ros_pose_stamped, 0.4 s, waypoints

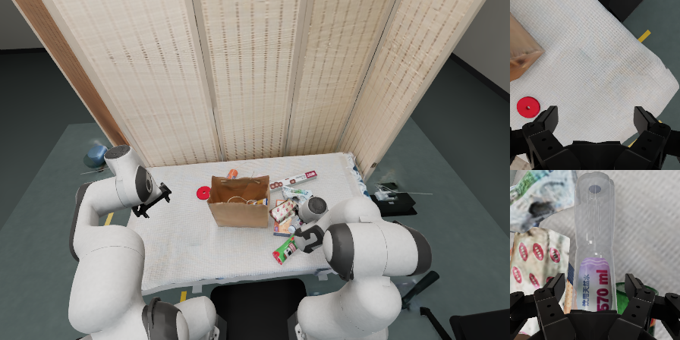R 456 -247 98, 29 -2 -96, -72 -66 -21, 68. L 391 382 373, 0 0 -100, -71 70 0, 85. Camera -55 0 1165, 62 -1 -79, -3 -100 -1
right_pose: {position: {x: 0.4563, y: -0.2471, z: 0.0979}, orientation: {x: -0.901, y: 0.407, z: -0.140, w: 0.052}}
right_gripper: {position: 0.0684}
left_pose: {position: {x: 0.3910, y: 0.3819, z: 0.3734}, orientation: {x: 0.385, y: -0.923, z: -0.001, w: 0.002}}
left_gripper: {position: 0.0850}

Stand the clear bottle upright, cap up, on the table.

right_pose: {position: {x: 0.4683, y: -0.2478, z: 0.0656}, orientation: {x: -0.901, y: 0.407, z: -0.142, w: 0.051}}
right_gripper: {position: 0.0643}
left_pose: {position: {x: 0.3909, y: 0.3818, z: 0.3734}, orientation: {x: 0.385, y: -0.923, z: -0.001, w: 0.002}}
left_gripper: {position: 0.0848}
